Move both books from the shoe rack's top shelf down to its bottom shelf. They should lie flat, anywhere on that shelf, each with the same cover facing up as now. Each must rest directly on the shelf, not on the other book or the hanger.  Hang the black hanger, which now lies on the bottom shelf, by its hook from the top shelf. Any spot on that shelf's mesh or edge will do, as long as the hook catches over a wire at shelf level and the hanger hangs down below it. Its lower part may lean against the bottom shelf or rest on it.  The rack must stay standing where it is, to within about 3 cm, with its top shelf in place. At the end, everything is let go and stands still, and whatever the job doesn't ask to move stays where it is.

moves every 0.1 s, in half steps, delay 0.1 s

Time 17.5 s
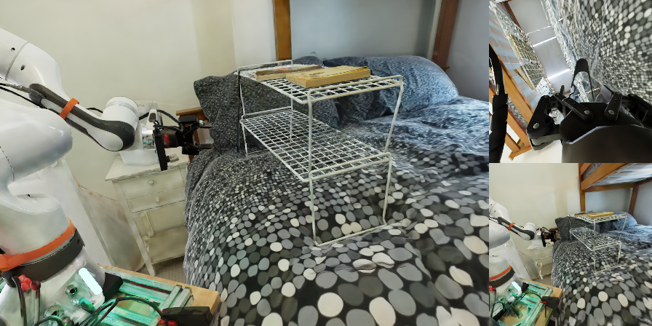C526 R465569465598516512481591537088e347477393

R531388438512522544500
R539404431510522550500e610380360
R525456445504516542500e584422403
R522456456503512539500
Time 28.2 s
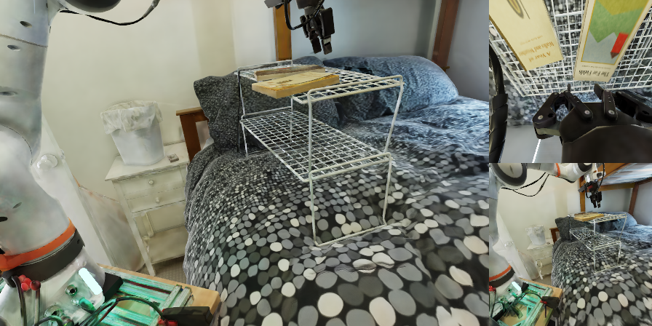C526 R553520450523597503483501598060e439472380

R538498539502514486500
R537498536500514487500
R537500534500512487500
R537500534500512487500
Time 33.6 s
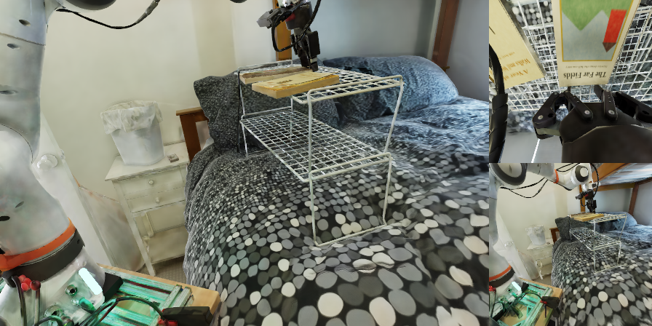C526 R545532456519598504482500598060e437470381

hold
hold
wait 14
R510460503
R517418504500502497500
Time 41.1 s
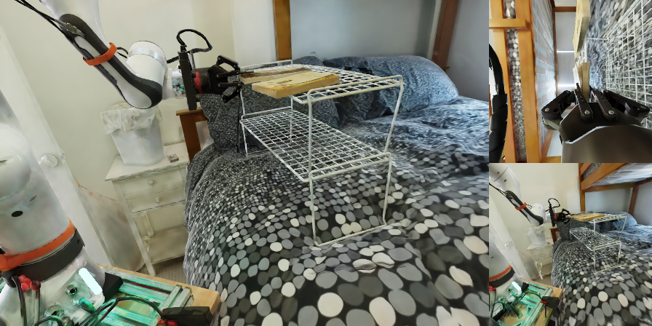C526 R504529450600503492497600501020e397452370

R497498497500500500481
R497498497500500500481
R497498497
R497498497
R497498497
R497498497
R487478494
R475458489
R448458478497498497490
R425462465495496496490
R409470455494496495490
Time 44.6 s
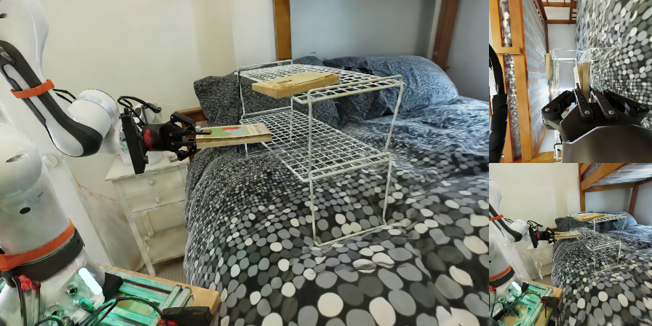C526 R474560416599508491492600501019e387451364

R589538481501496496490
R596532479501494496490
R575520485
R577518483501498496490
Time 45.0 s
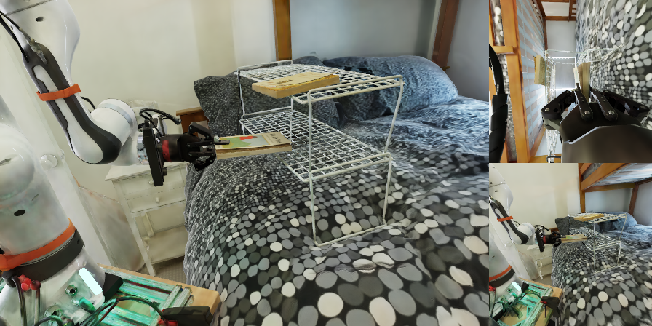C526 R486565411600507494493600500019e396452369

R580516486501496493490
R592516483501494493490
R578514485501498493490
R584518481502498494490
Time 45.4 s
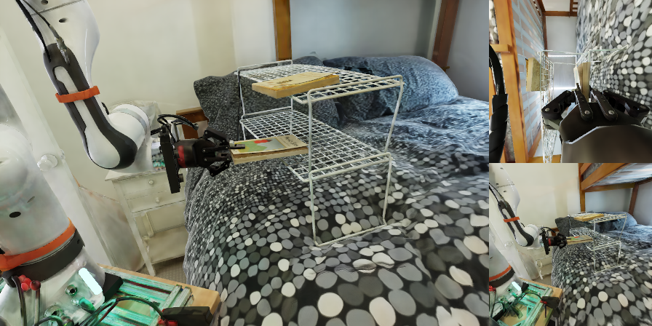C526 R495568408600506498494600500019e404453371

R587520484501496493490
R598522480501494493490
R581518482501496493490
R574524486
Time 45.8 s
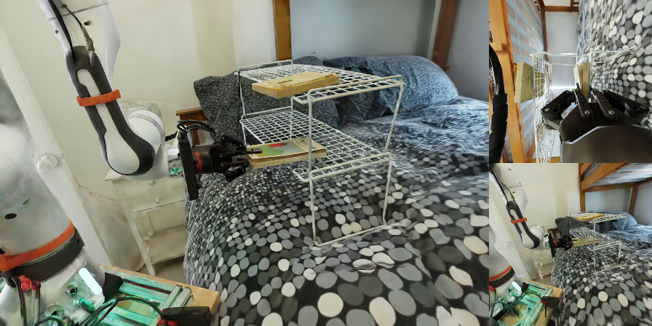C526 R506571405600505501495600499019e412455373

R568528494501498496490
R558532502
R553536505
R540526505
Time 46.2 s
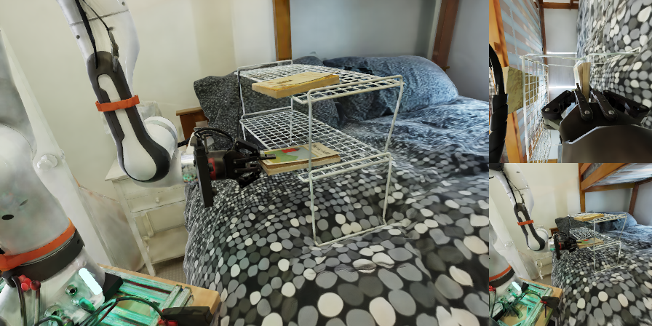C526 R512575404600505502495600499019e419458374

R530516504502502494490
R523508504503500497529
R519506503503500497529
R516506500503500497529
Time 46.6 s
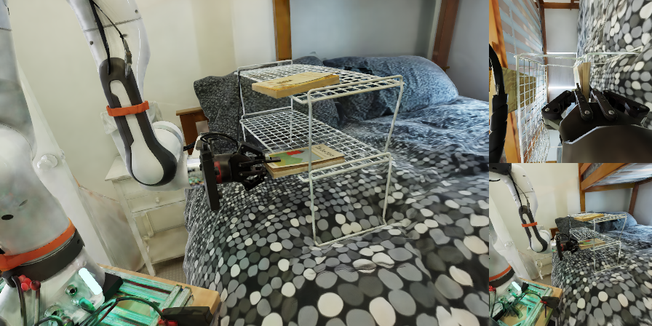C526 R514577405600504502497600499028e423460376

R517504499503502497521
R515504497501502498512
R510504498
R506502500
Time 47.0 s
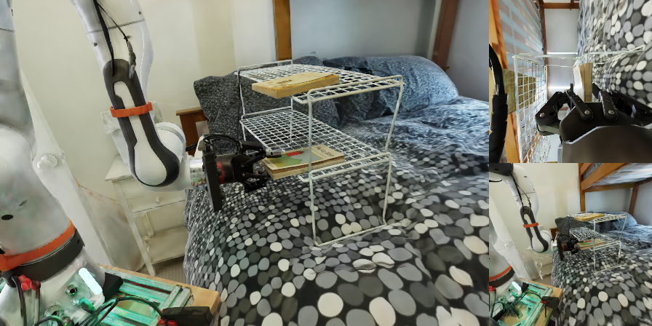C526 R516577405600503502497600500049e424461377

hold
hold
hold
hold
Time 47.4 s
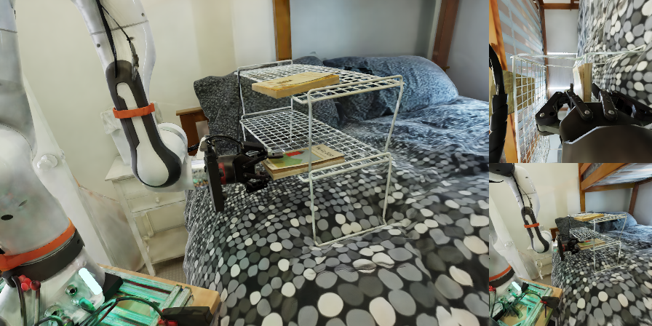C526 R516578405600503502497600500049e425461377

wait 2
R521498484500492500539
R547498469500486500539
R545498465500488500537
R553504471500494503528
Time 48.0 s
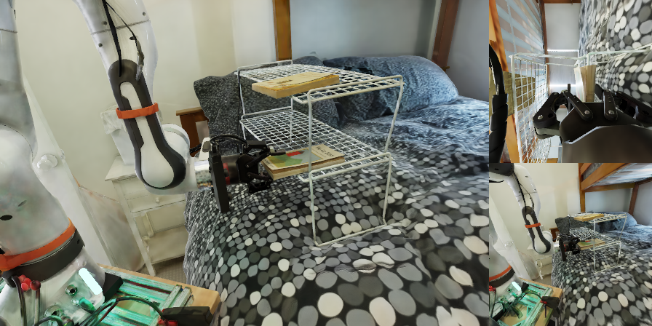C526 R521577402600501507499600499069e426461375

R552506491499496504519e512506502
R553508511500496506510e512510510
R551508517
R546510520
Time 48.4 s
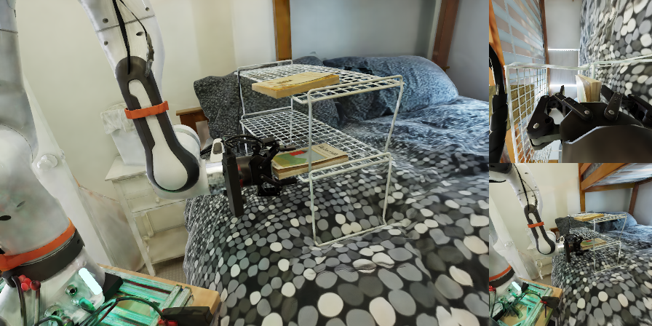C526 R528576400600501508499600500088e428462374

R539512519
R533514517
R527514515
R525514513
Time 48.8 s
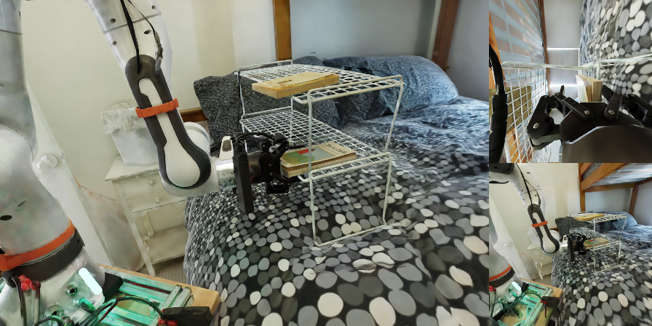C526 R532576402600501509499600500088e429463374

R525512513
R525512513
R519512511e503508518
R514512509e501506517
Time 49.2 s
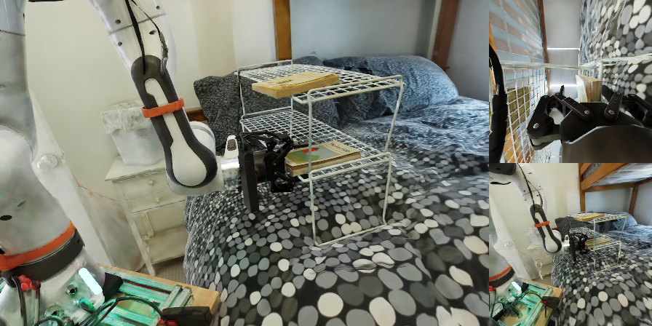C526 R535576402600501509499600500088e430464375

R508512509
R505510509
R504510508
R504510508
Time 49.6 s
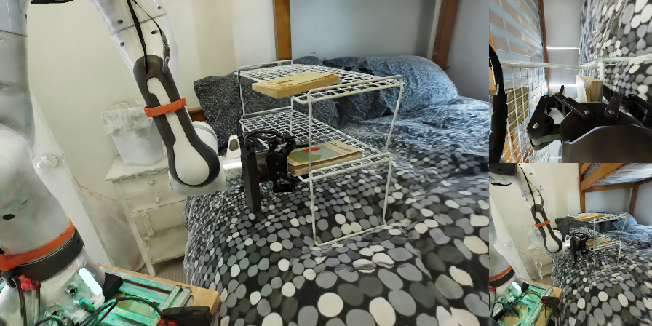C526 R536576403600501509499600500088e430464376

R503508505
R502506504
R502504501
hold
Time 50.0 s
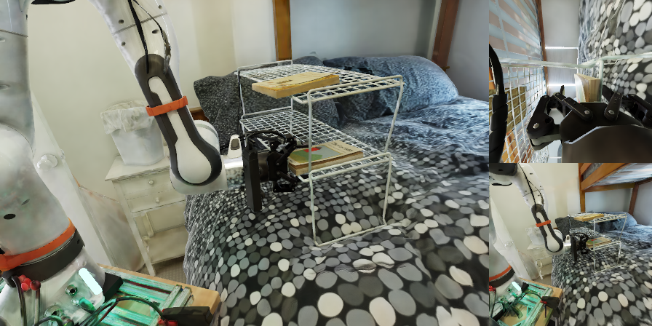C526 R536577404599503510497600500088e430464377

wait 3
R468496494
R440494491
R412492489
R392480488
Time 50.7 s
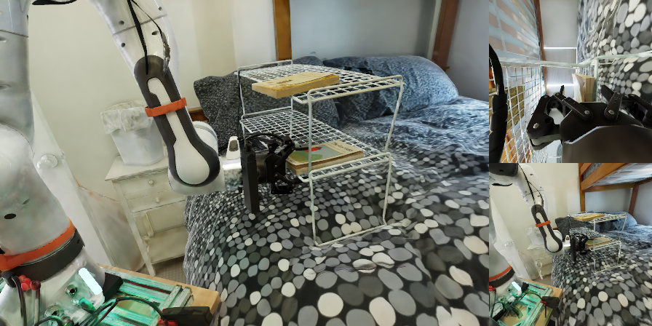C526 R532580404599505509495600499088e429464377

R384468486
R385460482501500493500
R393428475503506490500
R399402471507512488500
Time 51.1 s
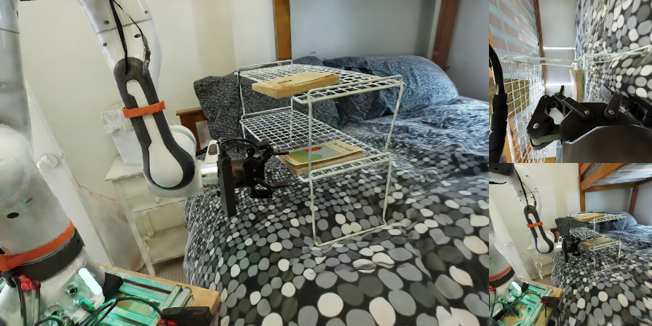C526 R518579403600505508495600500088e422460376

R416366466510520485500
R427342465511522483500
R448368469507516485500
R452372473506518487500
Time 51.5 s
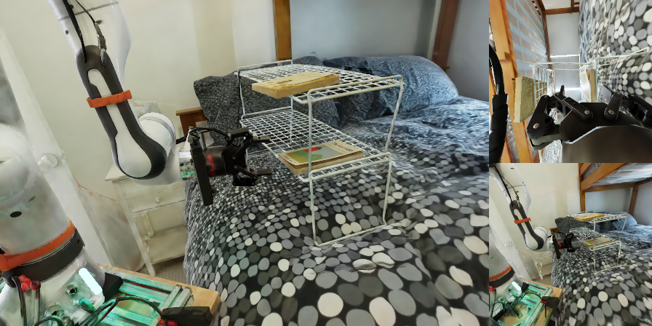C526 R510564400600499498501600508088e410454370

R454376474505522488500
R453364494498508496489
R450352516492492504489
R463354529485478508478
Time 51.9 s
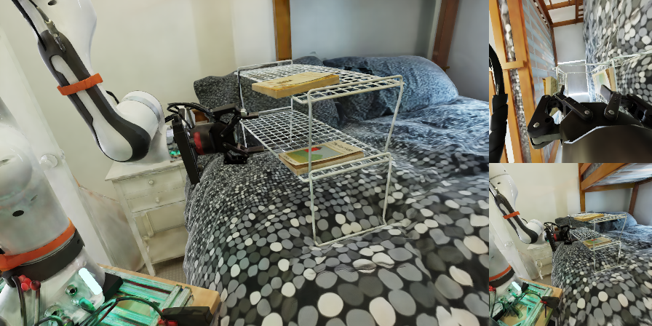C526 R506549402600498493503599511077e394451358

R472358534483472511487e338520335
R496390520485478506487e398518388
R518426507487486500500
R524460502490494497500
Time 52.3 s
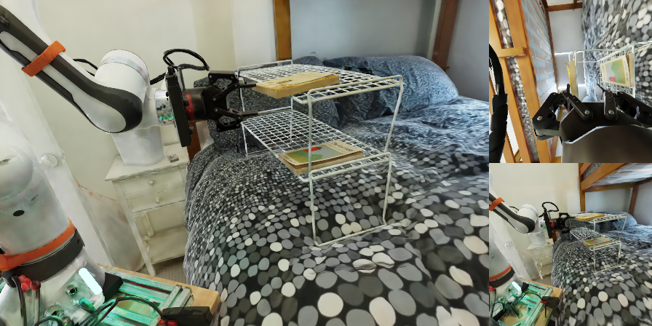C526 R505532407600504503496600509064e379451343

R533486504488496498500
R536496504488498498500
R537500502488498498500
R536500501488498498500
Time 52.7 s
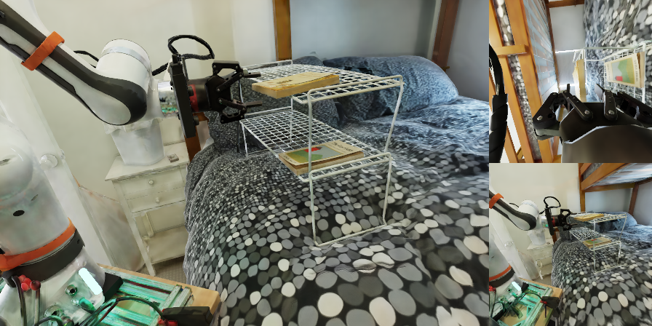C526 R509530408600504504496600508063e379451342

R533500499491498498500
R530500499491498498500
R529500496491500498500
R529500496494500498500
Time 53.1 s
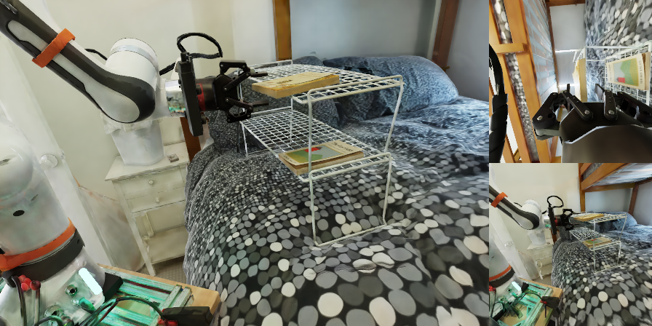C526 R512530409600504504496600507063e382451344

R524498496494498498500
R517498496494498498500
R512498495494498498500
R508498494
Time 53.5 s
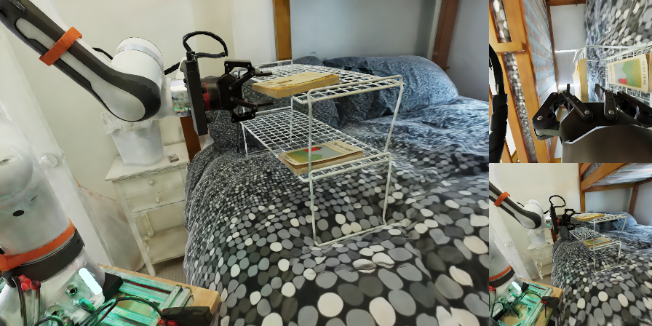C526 R515530409600504504496600506063e384450345

R507498495
R507498495
R507498495
R503498497
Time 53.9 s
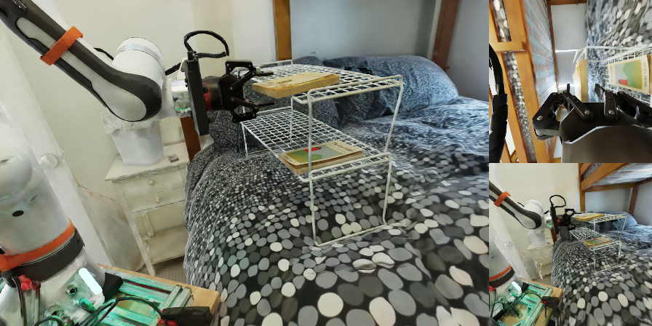C526 R515530408600503505497600505063e384450345

hold
hold
R497498503
hold
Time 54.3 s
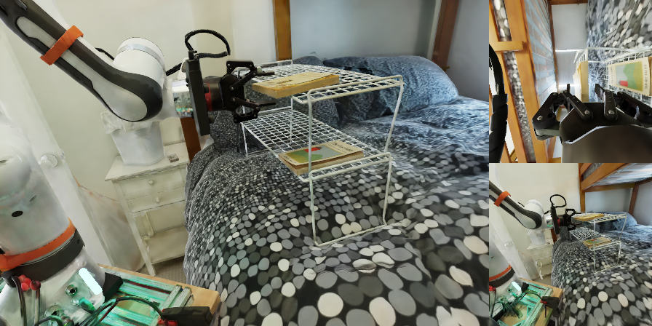C526 R515530408600503505497600504063e384450346

hold
hold
hold
R500500500500500500460
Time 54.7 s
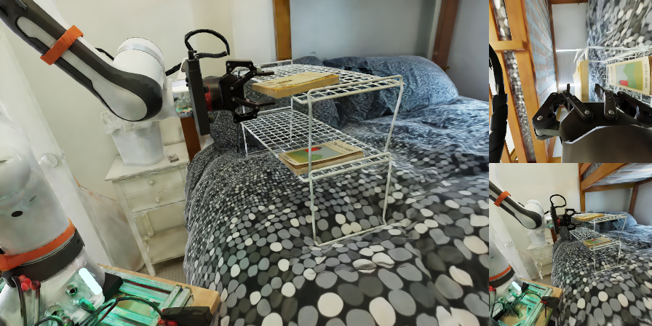C526 R515530408600503505497600504063e384450346

R500500500500500500460
R500500500500500500460
R500500500500500500460
R500500500500500500460
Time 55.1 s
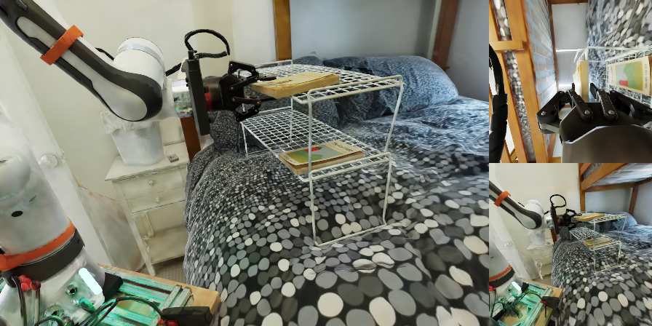C526 R515530408600503505497600504032e384450346

R500500500500500500468
R500500500500500500478
R500500500500500500480
R500500500500500500480
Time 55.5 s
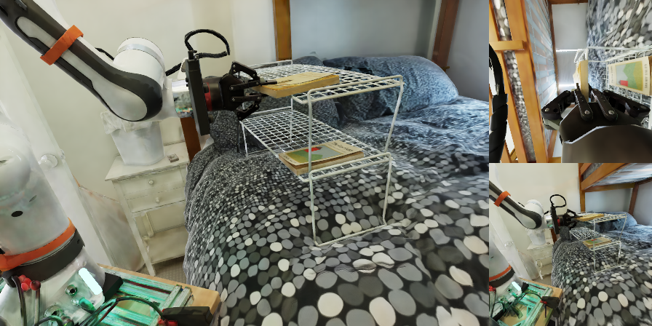C526 R515530408600503505497600504020e383450345

R500500500500500500480
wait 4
R487478500500502500490
R476456501500504500490
R446450505501512496490
R420452508501518493490
R399456509501524490490
R416468500498520490490
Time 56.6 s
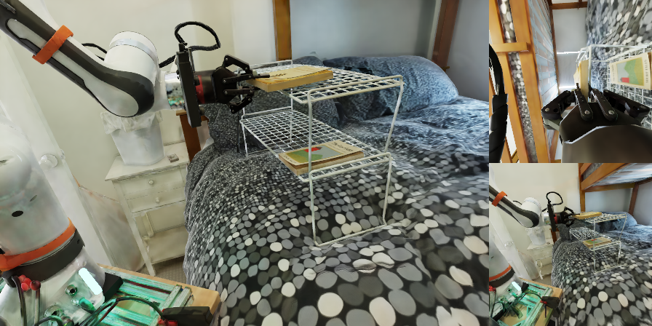C526 R508525411600502499498600506020e379451344

R414472493496520489490
R414472488496524489490
R401472490497528487490
R417474493496522489490
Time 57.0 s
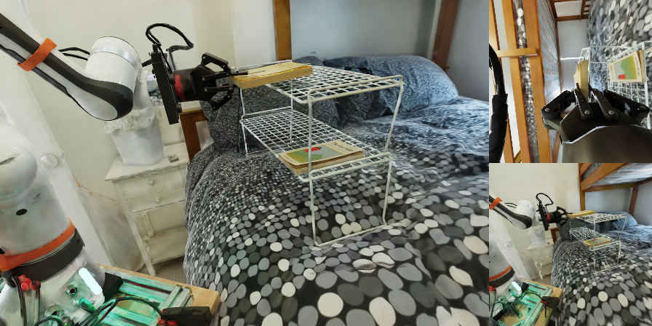C526 R497523414599499489502600506020e375452342

R414476493496522489490
R414476491496526489490
R404478493496530489490
R427482496495524491490
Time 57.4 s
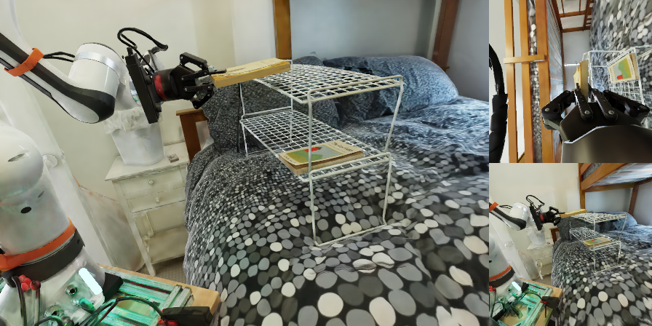C526 R484520414598494479507600506020e374452344

R433502509494522492490
R436518514494522492490
R448522512494520495490
R462544520496508499490
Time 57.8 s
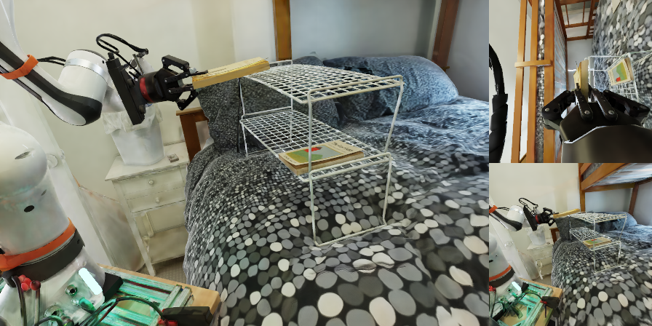C526 R474521417596491473510599503020e376451349

R477564525497498500490
R483568520497496500490
R488574521496492499490
R494576526496490499490
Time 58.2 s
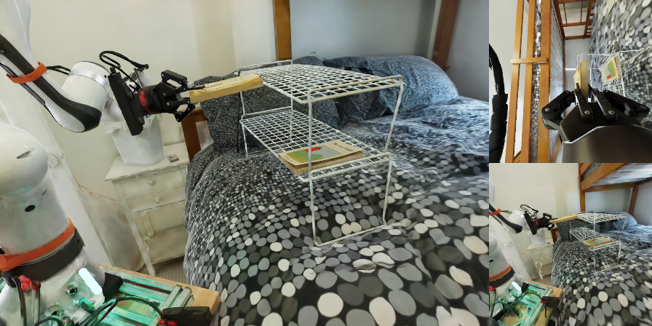C526 R472532421597494476507600502020e382450358

R498580530494488498490
R502560523495490496490
R505562525495490496490
R509564526495488496490
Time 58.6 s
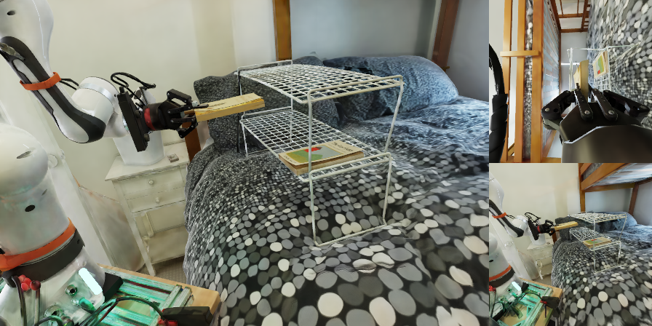C526 R472545426599496483504600500020e389451367

R512572529495488496490
R511552517498492496490
R527554515498494496490
R541552516500494497490
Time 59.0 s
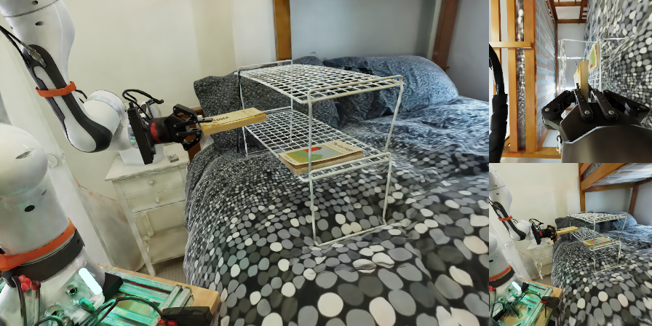C526 R473555430600498491502600498020e396454376

R550550516500494497490
R566548511500498497490
R579544509500502500490
R587540508502502501490
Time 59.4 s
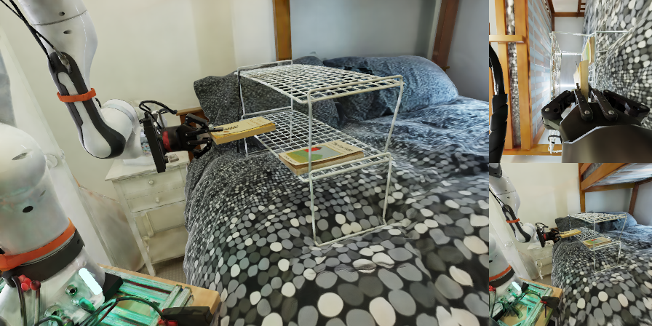C526 R481563433600499494501600498020e404457383

R594536506
R597534506503502503490
R596532504503504503490
R573524504
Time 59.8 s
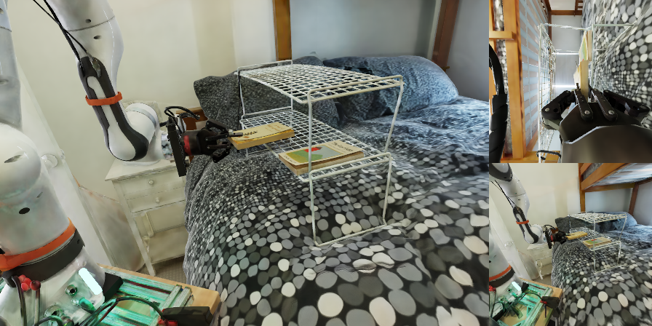C526 R495569434600501493498600498020e412460387

R563526506
R556532508503500500490
R548536509
R539540507
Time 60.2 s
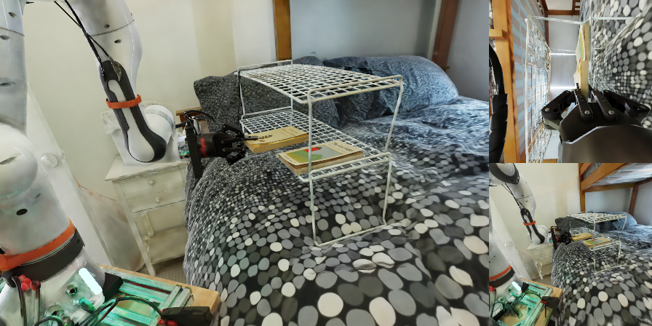C526 R503574435600503493497600499020e418464389

R526528503
R513514503
R506508502501500498529
R501506498501500498529
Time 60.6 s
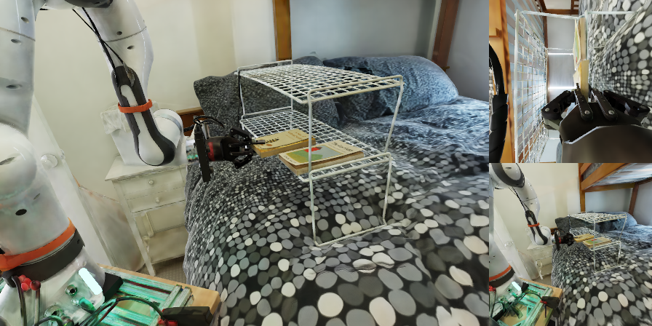C526 R507576435600503493497600500020e422466391

R500506497501500498529
R500504497501500498520
R500500497500500497511
hold
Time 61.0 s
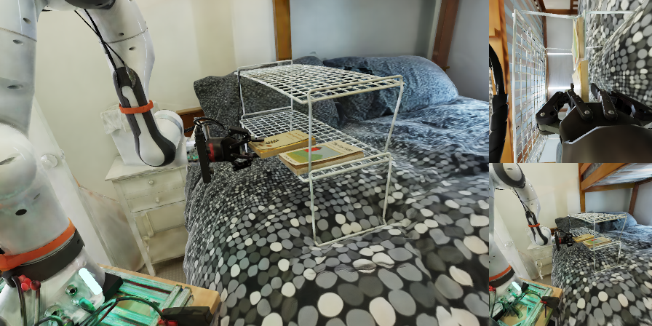C526 R506578435600503493497600500049e422467392

R501496498
R500494500
R497494500
R497496500
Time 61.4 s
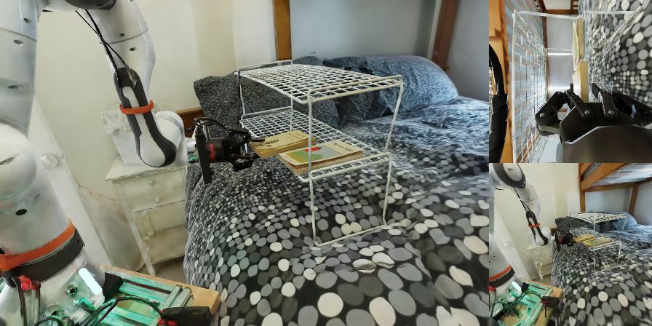C526 R507577435600502492498600500049e422467392

hold
hold
hold
R524500481500488500539
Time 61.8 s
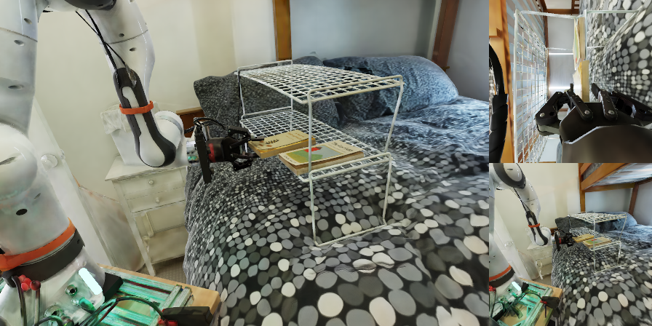C526 R507577435600502493498600500049e422467392

R548500465500478500539
R545502462500480503537
R551504464500484506528
R548498483500488506519
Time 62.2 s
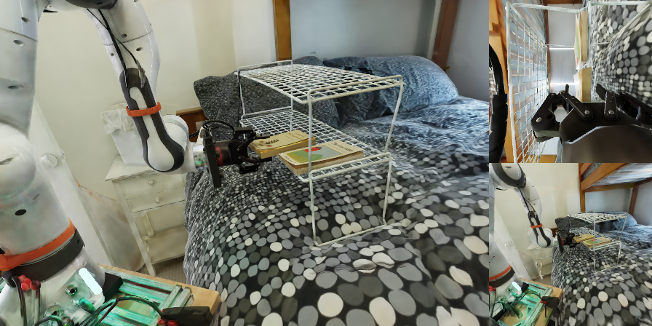C526 R514578432600499502501600499078e424467390

R544492498500490506510
R543492505500494506500
R539494509502496507500
R535494511500498506500e498496493
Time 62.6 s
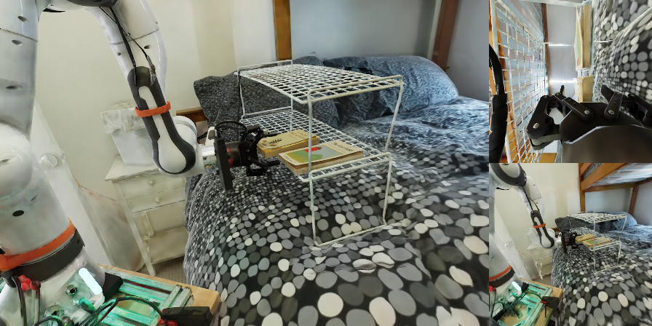C526 R520577432600499506501600500088e426467389

R531498510500498506500e498496496
R526500509499498507500
R524502512499498507500
R522502514
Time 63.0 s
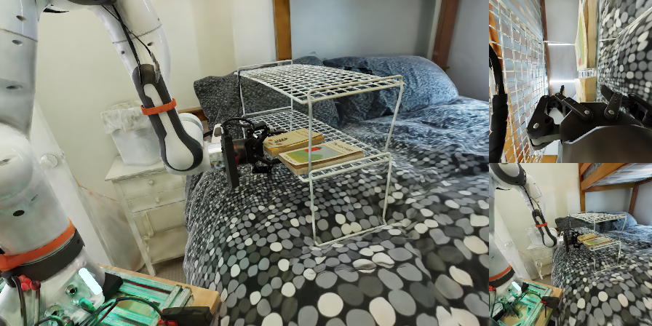C526 R524577432600500506500600500088e427467388

R522504514
R518504510
R514506509
R510508506
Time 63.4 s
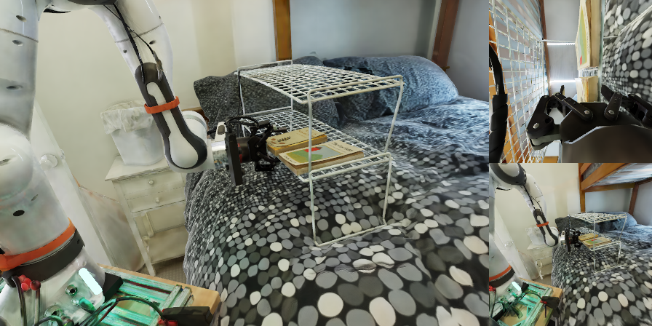C526 R526576433600500506500600501088e427468388

R506508505
R506508505
R506508505
R506506502
